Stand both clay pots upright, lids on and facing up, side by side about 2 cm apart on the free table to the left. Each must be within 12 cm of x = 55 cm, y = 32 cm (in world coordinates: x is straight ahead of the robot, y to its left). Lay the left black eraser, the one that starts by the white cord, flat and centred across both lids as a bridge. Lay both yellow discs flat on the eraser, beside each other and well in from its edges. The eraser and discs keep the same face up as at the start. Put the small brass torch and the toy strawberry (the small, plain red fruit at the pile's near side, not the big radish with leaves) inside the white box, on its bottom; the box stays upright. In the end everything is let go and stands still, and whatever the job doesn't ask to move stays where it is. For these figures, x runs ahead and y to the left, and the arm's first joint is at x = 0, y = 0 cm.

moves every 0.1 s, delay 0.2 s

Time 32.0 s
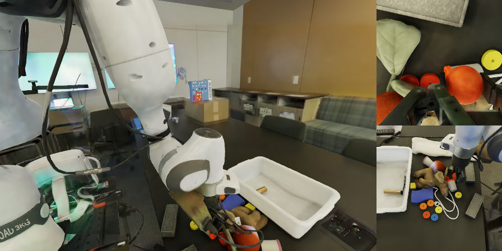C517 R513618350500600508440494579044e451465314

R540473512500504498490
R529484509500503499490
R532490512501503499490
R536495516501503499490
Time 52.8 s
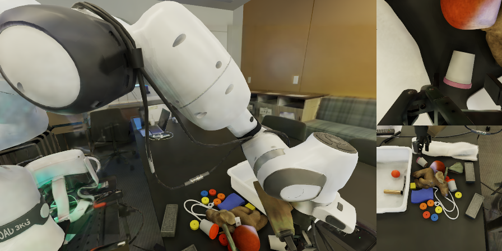C517 R565621335495598521504479598058e468492310

hold
hold
hold
hold
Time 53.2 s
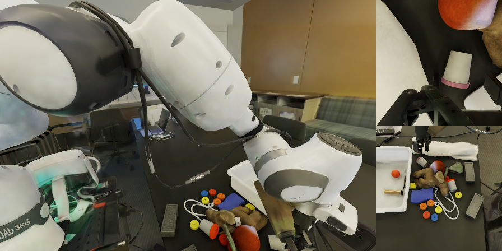C517 R565621335495597522504478597058e468492309

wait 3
R501512503
R501521506
R502528508501500500500
R505529509
R508522507
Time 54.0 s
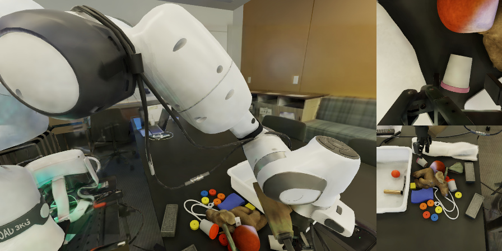C517 R564623336494597523504477597058e469494309

R510518506
R510514505
R510513505
R509512504
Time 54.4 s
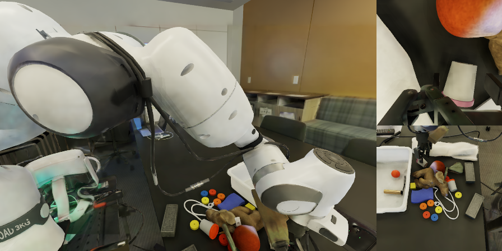C517 R563630338493597524504476597058e470499310

R509512503
R509512503
R508512503
R508510502
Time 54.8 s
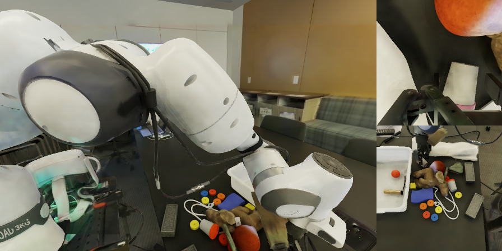C517 R564633339493597525504475597058e471502310

R508508501498500498500
R508505500498500498500
R507503500498500498500
R506503500498500498500
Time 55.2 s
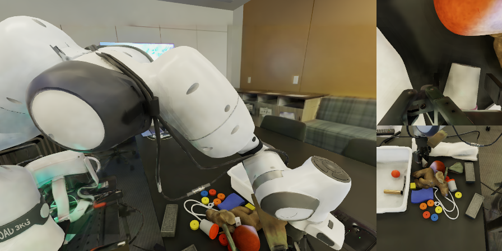C517 R564635340493596525504475597058e471504310

R505502500
R505502499
R503502499
R502502499
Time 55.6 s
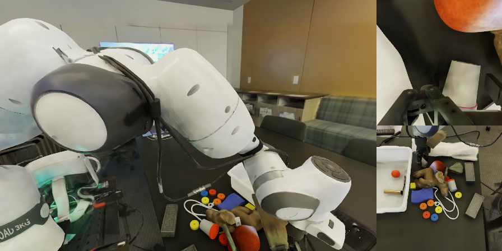C517 R565635340494597524504476597058e472504311

hold
hold
hold
hold
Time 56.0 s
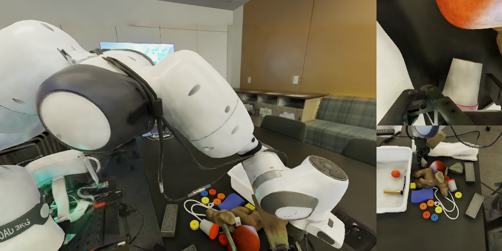C517 R566636340494597523503477597058e472505312

hold
hold
hold
hold
hold
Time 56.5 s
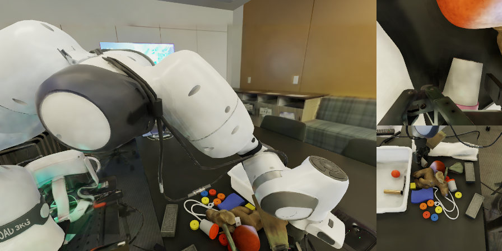C517 R566636340495597524503477597058e472505312

hold
hold
hold
hold
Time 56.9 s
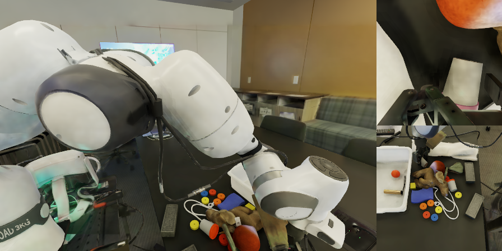C517 R566636340495597524504477597058e472505312

hold
hold
hold
R500500500500500500460
R500500500500500500460
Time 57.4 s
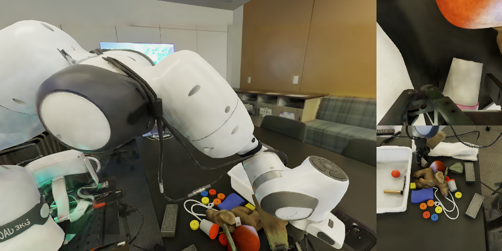C517 R566636340495597524504477597058e472505312

R500500500500500500460
R500500500500500500460
R500500500500500500460
R500500500500500500460
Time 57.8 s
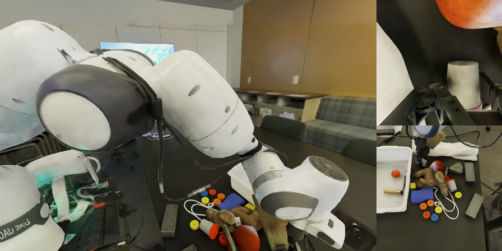C517 R566636340495597524504477597041e472505312

R500500500500500500460
hold
R500500500
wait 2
R492485498
R485471496
R477456495
R470445494
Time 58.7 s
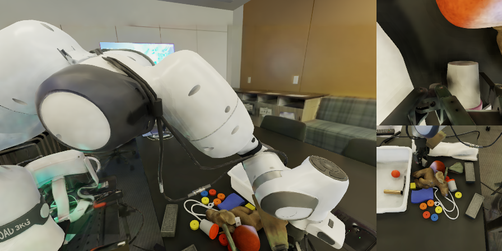C517 R566635339495597523504477597041e471502312

R466438502498503497490
R463435510495507494490
R459447523492510492490
R455459533491511491490
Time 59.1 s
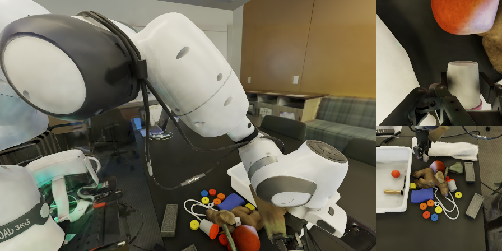C517 R563621339499598522506478597041e467490312

R457472530490510492490
R458481530490508492490
R461485528491507493490
R462487529491507493490
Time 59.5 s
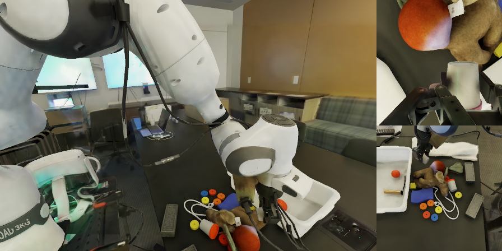C517 R555613351510598515516484597041e460476321

R471488520493505495490
R472488522493505494490
R472489524493506493490
R469490529492506492490
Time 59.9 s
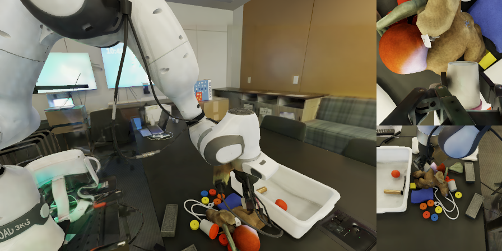C517 R547612361517598508522489597041e455470333

R473491525494504494490
R472491528494505494490
R473491527494506493490
R472491530493507492490
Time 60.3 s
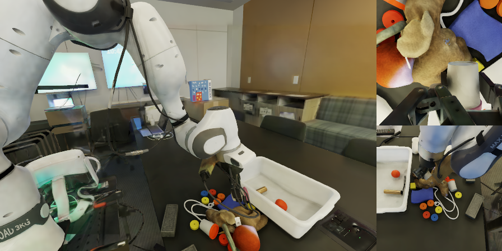C517 R541612370523597500528493596041e449468346

R476492524494505494490
R475494527494505493490
R475495527493506493490
R474497530492508492490
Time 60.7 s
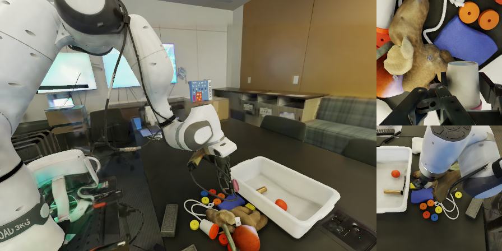C517 R535610380530595493535496594041e440468360

R479500523494505494490
R481502520491505490490
R484502515488506486490
R484501515486507481490
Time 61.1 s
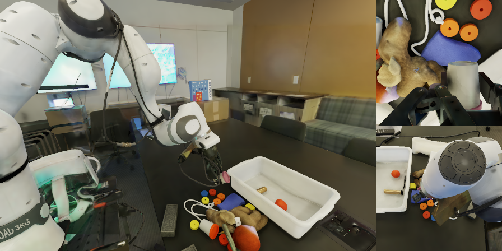C517 R528609390537592486541497591041e428470373

R482501521484506479490
R484501521483506478490
R488501519483506477490
R494500518483507476490
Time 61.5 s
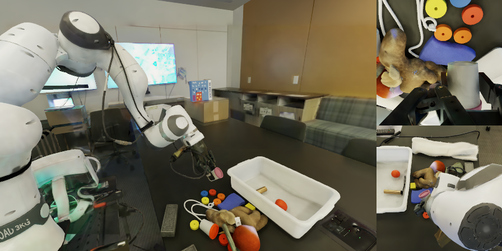C517 R522609397551582472548500588041e411479388

R497501517484507475490
R495504522485507477490
R492508527486506478490
R489513531489504484490
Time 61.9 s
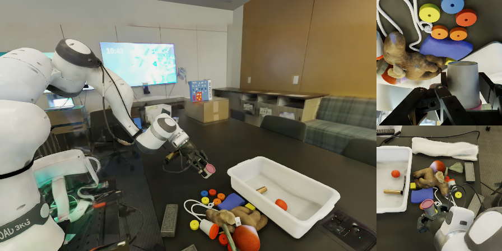C517 R517609404564564458554501584041e392494398

R487517533491503488490
R485520533493503492490
R489516522495503496490
R488519522496503498490
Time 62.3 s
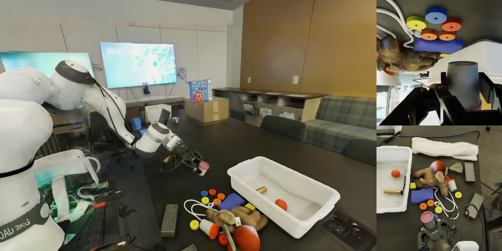C517 R512613415572550452556499583041e383508401

R485522522496503498490
R482526525496503498490
R485523519496503499490
R488525516496503499490
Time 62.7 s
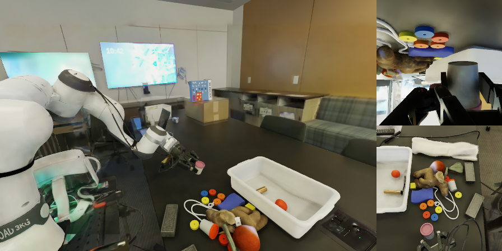C517 R508618423573547450557498582041e382515402

R491525512496503499490
R493526510497503500490
R494525508497503500490
R496522505497503501490
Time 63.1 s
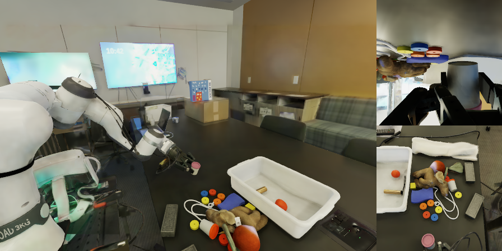C517 R504623430574544450557498582041e382522402

R496518503497504501490e521509502
R497515501498504501490e521504502
R499513500498503501490
R501511498497502501490
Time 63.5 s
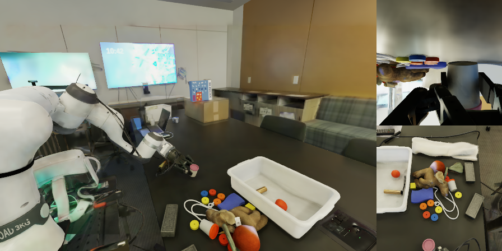C517 R502628432574543449558498582041e384526402

R502511496497502501490
R501510495497502501490
R501509495497502501490e517499501
R501506495497501501490e516497501
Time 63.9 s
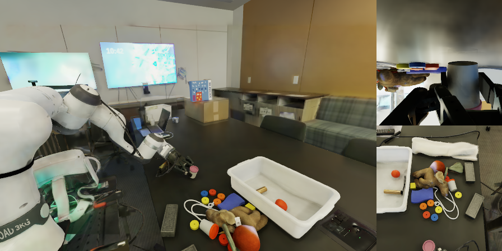C517 R502631433573544448558498581041e386527402

R501504495497501501490
R500502495497502501490
R499501496497502502490
R499500496497502502490
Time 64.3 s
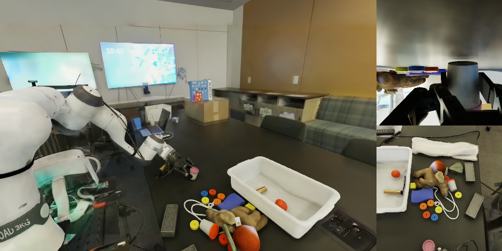C517 R503633433574543449558498582041e388528402

R499500496498502502490
R499499497
R498499498
R498499499
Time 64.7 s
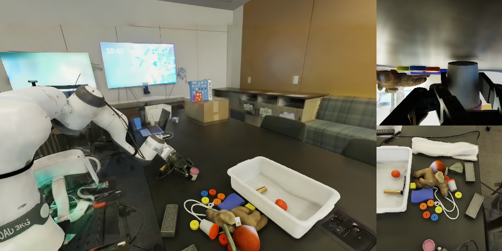C517 R503633432573543447559500581041e390527402

R498499499
hold
hold
hold
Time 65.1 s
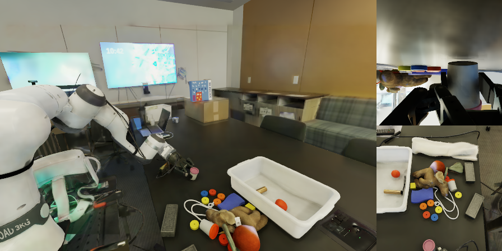C517 R502633432572543446560500580041e391526402

hold
hold
hold
hold
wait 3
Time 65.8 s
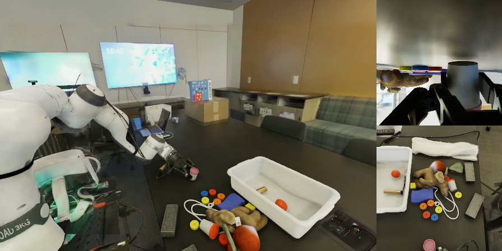C517 R502633431572543446560500580041e391526402

hold
R500501501
R500502501
R500502501
R500503501
R500503501500499500540
R500503501500499500540e504499500
R500502501500499500540e504499500
R500503501500500500533
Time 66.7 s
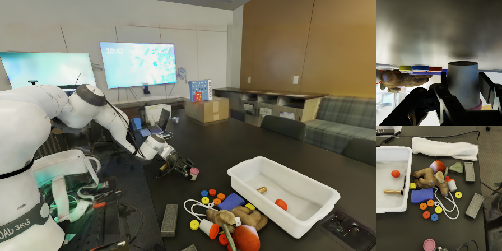C517 R502633431572543446560501580049e391526402

R500503500501501500524
R500502500502501500515
R501502500502501500505
hold
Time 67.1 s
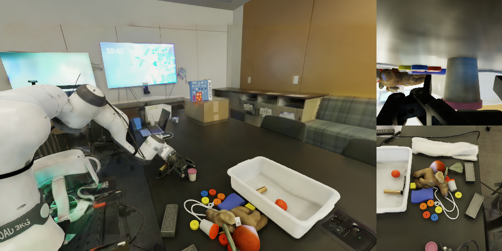C517 R502633431573542446559501581083e391526402

hold
hold
R500500502
hold
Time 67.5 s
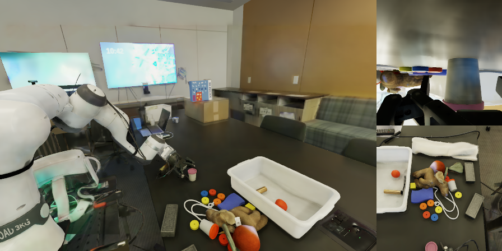C517 R502633431572543446560500580082e391526402

hold
hold
R495484501
R490467501
R486452499
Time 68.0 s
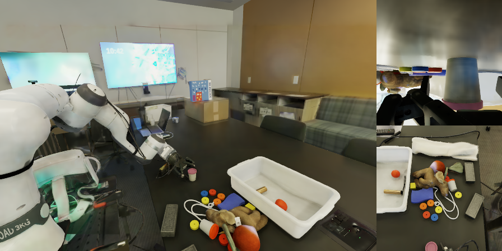C517 R502633432572543446560500580082e391524402

R481442495
R483446486500497505500
R486454478502493510500
R491465469504489516493
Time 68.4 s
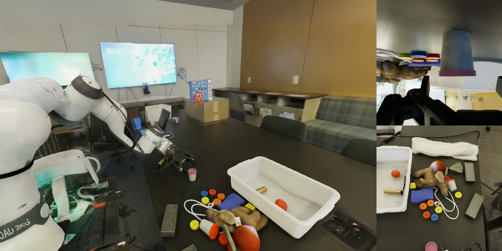C517 R500622434573544447559498581082e388516402

R495471462505487520493
R495473456505486523495
R495473455506486524500
R494471453506486524500
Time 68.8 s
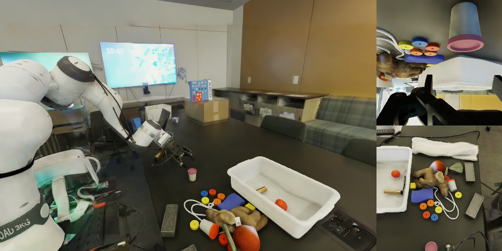C517 R500613429571558460548501588075e386497398

R494471452507486524500
R494473455507486525500
R494476459508485525500
R495480466508485525500
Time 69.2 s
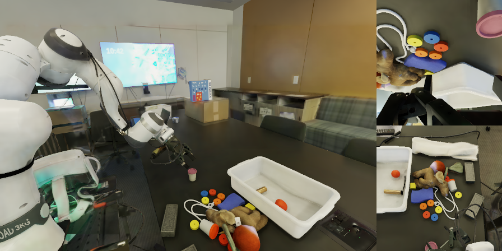C517 R501607417561575474534504594076e393478390

R495484472509485524500
R495488472506483521500
R498489469504481517500
R499492465499478512500
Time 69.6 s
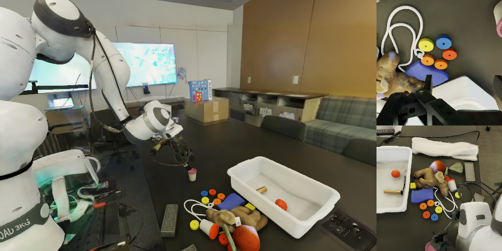C517 R500604409545589489519502598076e407463377

R499495462496476509500
R498498461494474507500
R498500461494474506500
R500501460494474505500
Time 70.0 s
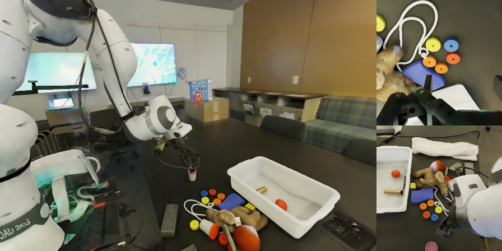C517 R501602401537593498496504600076e419456364

R501501460493474505500
R501502459493474504500
R501503460493474504500
R501505460493473504500
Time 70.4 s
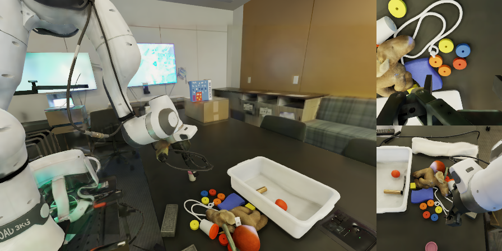C517 R502601392533594503469508595076e425454355

R500508460493473505500
R501512455494478504500
R502516449495483504500
R500517453496488503500
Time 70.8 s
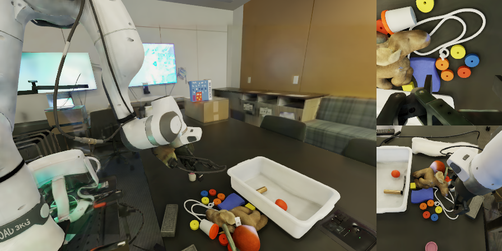C517 R504602383528596506445511583076e430453346

R499522454497491503500
R499528455497493503500
R500533455497494503500
R500531462497496502500
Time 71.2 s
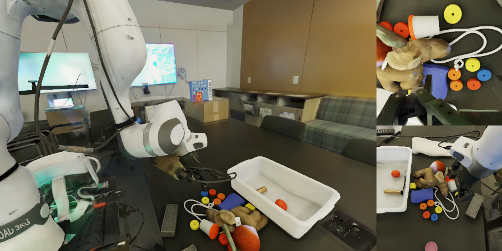C517 R505604371527596507436512576076e435453339

R501532465497497502500
R502531468497497502500
R503530471497497502500
R505528473497498501500
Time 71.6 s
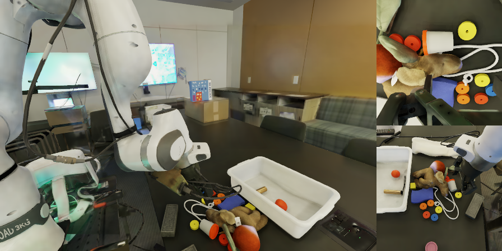C517 R505610362525597507433512574076e440456339

R506525474497498501500
R506523476497498501500
R505521479497498501500
R505519479497499500500
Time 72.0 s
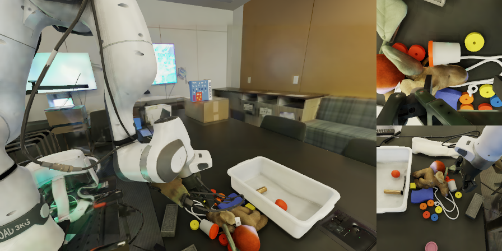C517 R505614358524597508432511572076e443459339

R505518480497499500500
R505519483497499500500
R505520486497499500500
R504518488497499501500
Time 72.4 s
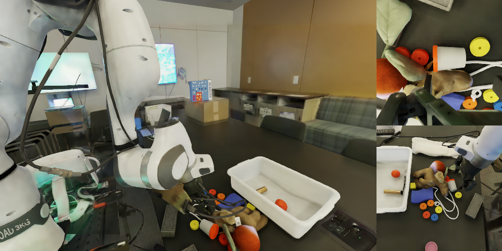C517 R506616356524597508431511572076e445461339

R504516488496499501500
R503514488496500500500
R502512488497500500500
R501512488497500501500e505508507
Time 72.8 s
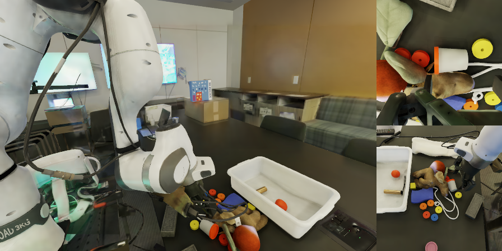C517 R507618356524597508431511571076e447463340

R502512488496500501500
R502510489497500500500
R502508492
R501504498e501502503
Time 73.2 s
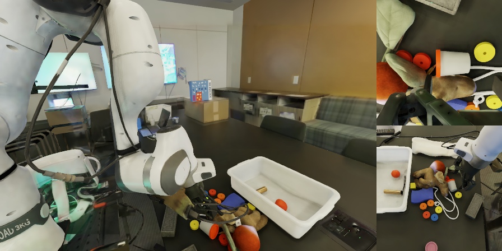C517 R507620353524597507430512571076e448464341

R500501501e500500499
R500499502
R497498500
R496498499
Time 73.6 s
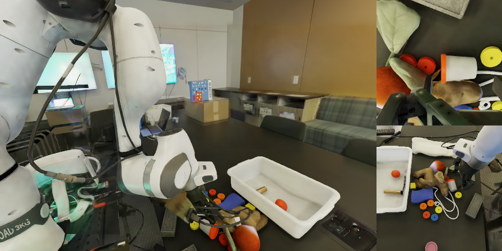C517 R508621353524597506431513571076e449465343

R496498499
R497498499
R498497499
R499496499
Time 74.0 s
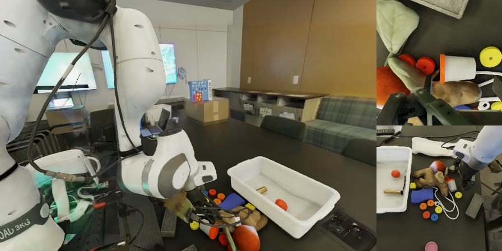C517 R507622353524597505431513571076e448465343

R500496499
R500496499
R500498500
hold
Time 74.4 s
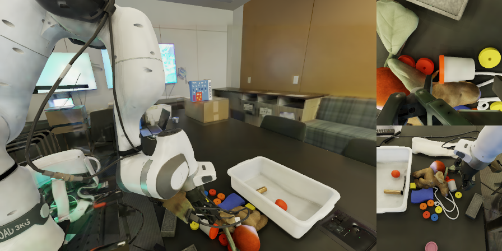C517 R507621353524597506431513571076e448465342

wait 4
R504513501
R506522503500499500500
R509529504
R511533507
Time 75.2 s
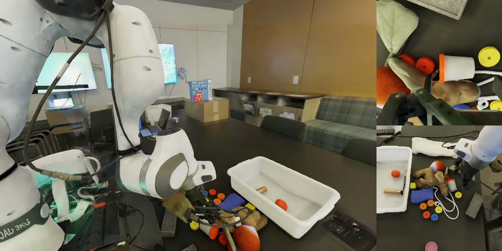C517 R507621353524597506431513571076e449466342

R511529507500498499500
R511526507
R511523507e514524511
R511520506
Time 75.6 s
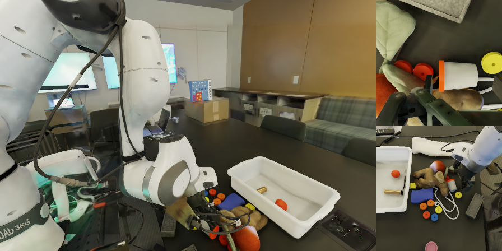C517 R508628353523597506430512571076e452470345

R509519506
R508517505
R509517504
R509517504
